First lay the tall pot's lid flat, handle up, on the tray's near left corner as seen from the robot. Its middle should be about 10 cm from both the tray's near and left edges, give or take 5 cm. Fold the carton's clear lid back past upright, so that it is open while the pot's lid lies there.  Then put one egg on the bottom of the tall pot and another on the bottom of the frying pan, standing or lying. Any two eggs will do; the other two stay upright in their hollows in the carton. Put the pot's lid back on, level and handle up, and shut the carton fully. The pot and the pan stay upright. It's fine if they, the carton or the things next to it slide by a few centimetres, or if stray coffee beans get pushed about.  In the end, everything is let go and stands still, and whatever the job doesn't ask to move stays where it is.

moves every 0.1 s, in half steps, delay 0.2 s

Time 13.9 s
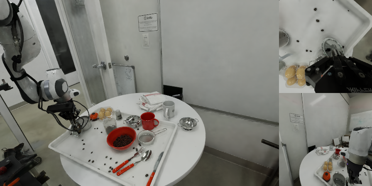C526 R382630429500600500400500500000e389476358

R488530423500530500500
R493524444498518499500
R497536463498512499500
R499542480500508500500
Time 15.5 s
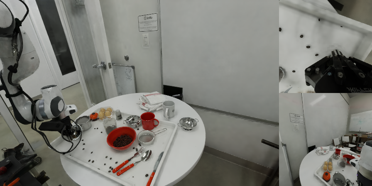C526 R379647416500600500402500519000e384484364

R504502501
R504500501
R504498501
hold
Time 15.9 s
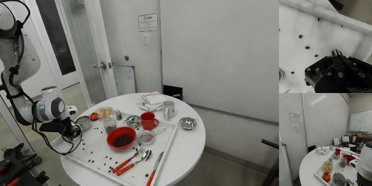C526 R379648416500600500402500519000e384485364

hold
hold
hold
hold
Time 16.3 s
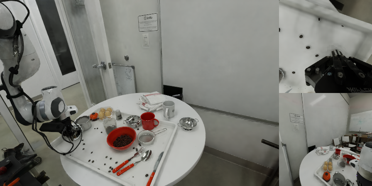C526 R379648416500600500402500520000e383485365

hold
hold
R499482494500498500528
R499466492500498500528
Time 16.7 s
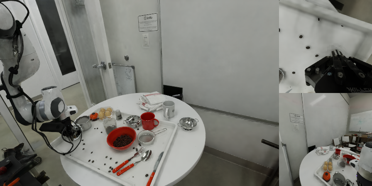C526 R379648416500600500402500521000e383485364

R496444492501496498525
R493424490503492495516
R491424489513484489507
R491430489518476481500
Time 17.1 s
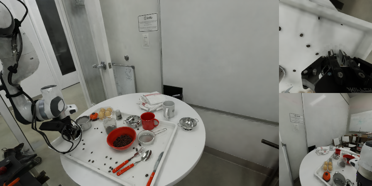C526 R379644418501600502402500520028e380482363

R488440489525472476500
R484450488527472475500
R480454493527472475500
R482458494527472475500
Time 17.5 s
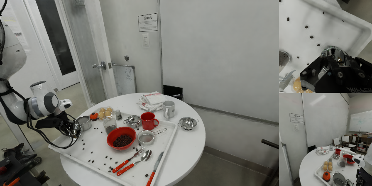C526 R379636420510598515401509509028e367477360

R485464497527472475500
R491472499527472475500
R497484498525476479500
R501490498521480481500
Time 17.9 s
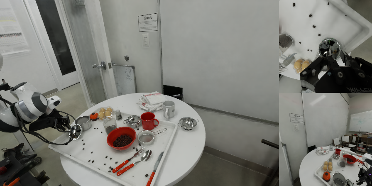C526 R375628422519593533402521496028e346478356

R507500493512486486500
R511506491504490491500
R515508489499494494500
R515506489
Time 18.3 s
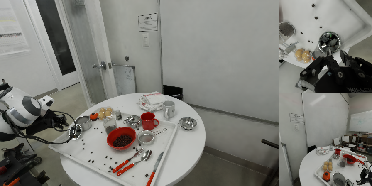C526 R374626423522587543405529491028e332483353

R513506489
R508508489
R506508487
R505508489
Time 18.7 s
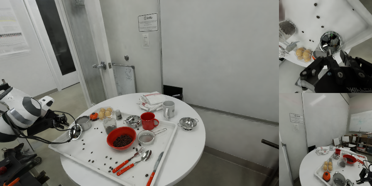C526 R375626423523587543405530490028e331484353

R502506494
R500504497
hold
R496502499
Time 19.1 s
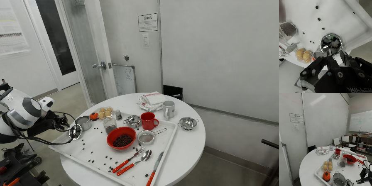C526 R376627421524587543405531489028e331485353

R496502499
R496500499
hold
hold
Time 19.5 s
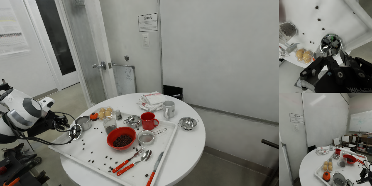C526 R376627421523588542405530489028e331485353

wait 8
R504514508507510500500
R512528514512518501500
R518546520517524500500
R521558522517524500500
R521562522517520497500
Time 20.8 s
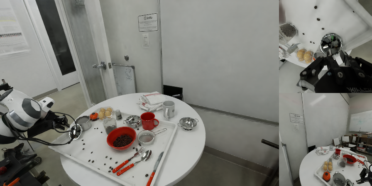C526 R376628422524586544404529496028e330487354

R520558524512514496500
R517550524510508497500
R513540524507504497500
R511534523506504499500
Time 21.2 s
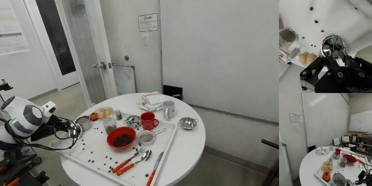C526 R379634424528584546405530504028e327495356

R509528519506504499500
R510526517
R510526514
R510528514
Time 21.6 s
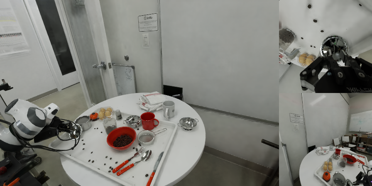C526 R379637426529584547405530505028e327499358

R508526513
R507522510
R506518509
R505516506
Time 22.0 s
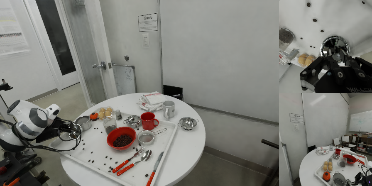C526 R380639427529584547405530505028e327501359

R504514505
R504514505
R503512502
R503510502
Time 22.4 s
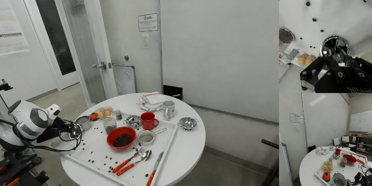C526 R380639428529583547405530506028e327502359

R502506501
hold
R497496500
R497494500
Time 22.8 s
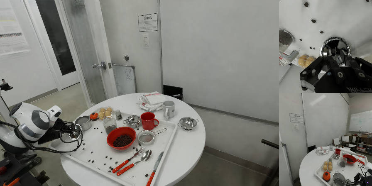C526 R381641428529583548405530507028e327505359

R498494499
R500494497
R501494498
R504494498
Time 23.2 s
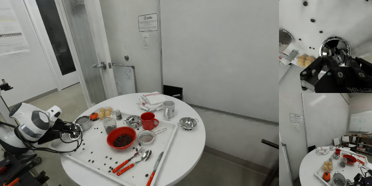C526 R380641428529583548405530506028e326505359

R504494498
R504496498
R502496497
R501498496
R501498496
R499498494
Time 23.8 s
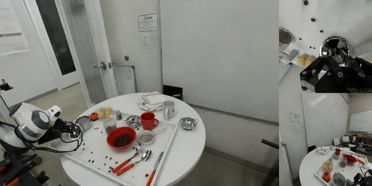C526 R381641428530583548405530506028e326505359

R498498496
R500498497
hold
hold
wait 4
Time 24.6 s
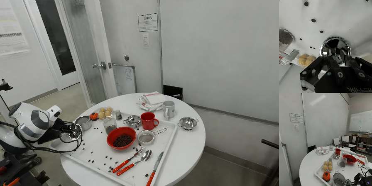C526 R381641428530583548405530507028e326505359

hold
R500502500497500500472
R500500500499500502472
R499500502499500502475
R499500502499498502484
R500502500500498500494
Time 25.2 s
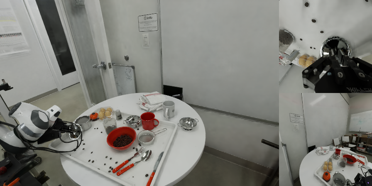C526 R381640428530583548405530507006e326504359

hold
hold
hold
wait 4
R496490492
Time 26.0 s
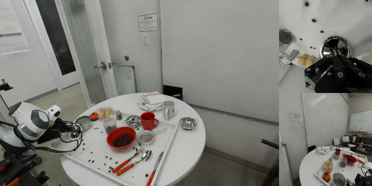C526 R381640428530583548405530507003e326504359

R494476484
R492476480488504506498
R491478479478506514498
R492482480466510520498
R494484484460516526498
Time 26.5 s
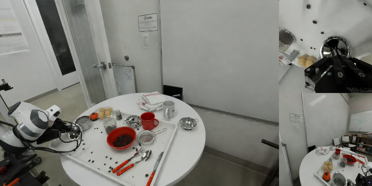C526 R380640425529585544405530505003e331499360

R498484489456518528498
R496482495456516528498
R497484498456514528498
R496488495457514526498
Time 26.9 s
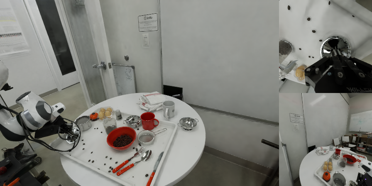C526 R380640421520595522402519506003e351486362

R494498491455514525498
R489508487454514526498
R483518483455514525498
R477524481455514525498
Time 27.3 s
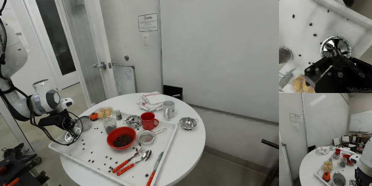C526 R382637420508600500401508509003e377478361

R473534483468512517498
R469542485479510512498
R469548485487508508498
R468550482491506506498
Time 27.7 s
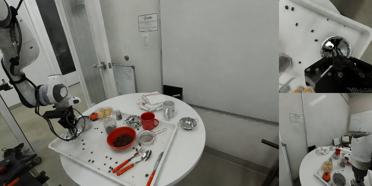C526 R383637419500599485401502512003e387479360

R473546483492506504498
R476538488493506503498
R477532494495506504498
R478528497496506502498
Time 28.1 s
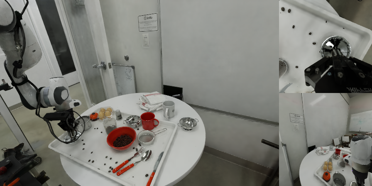C526 R382640416499598483401501512003e388481361

R478526499496506502498
R478526499496506502498
R478526499496506502498
R480524498496506502498
R486518500
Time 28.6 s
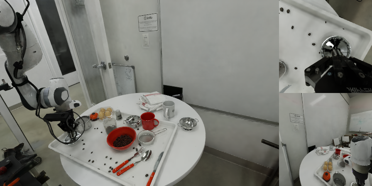C526 R381641416498598482401500513003e388482362

R493510500
hold
R504496501
R506494499
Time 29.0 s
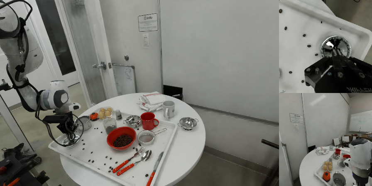C526 R379644416497598481401499514003e387484364

R505494496
R506494495
R505494493
R503494495
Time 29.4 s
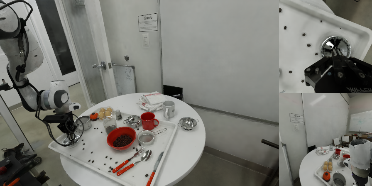C526 R379644417497598481401499515003e387485364

R502494497
R500494497
R501494498
R501494498
R500496497
R500496497
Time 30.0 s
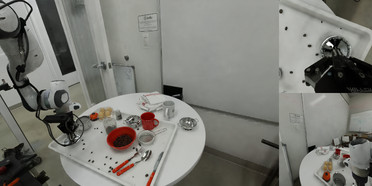C526 R379644416497598481401500515002e387485364

R499498494
R501500496
R501500496
hold
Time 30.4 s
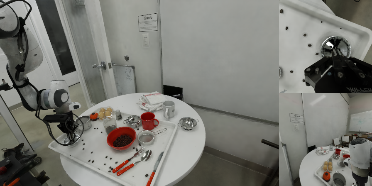C526 R379644416497598481401500515002e387484363

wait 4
R500508503
R500514503
R500520503
R500526503
R499530504
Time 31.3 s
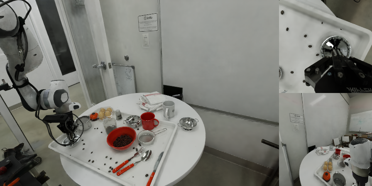C526 R380644416497598480401500515002e387484363

R498536506
R497534508
R497530510
R498526513
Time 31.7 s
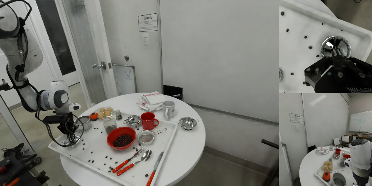C526 R380645414498598479401501515002e387485364

R498522516
R500522517
R500522517
R500520514
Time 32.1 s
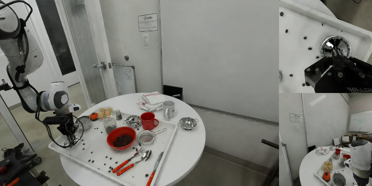C526 R380646414497598480401501515002e387485364

R499516512
R500510507
R501506506
R500506503
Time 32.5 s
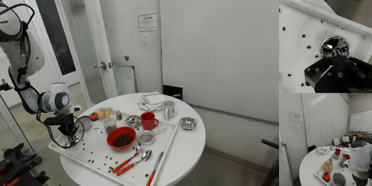C526 R379647416497598481401500515003e387487365

R502506501
R500506500
R500506500
R500506500500500500524
R500506500500500500524
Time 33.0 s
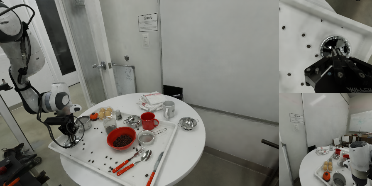C526 R379648416497598481401500515003e387487365

R501504498500500500522
R501498498500500500513
R501496498
R501494498
